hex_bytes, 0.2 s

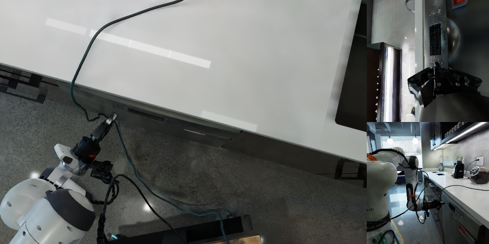R -221 1179 192, 63 -24 74, 5 96 26, 0. Camera 1074, 0 99 15, 100 0 0

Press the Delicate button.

7DE8068087F58017F7FF4
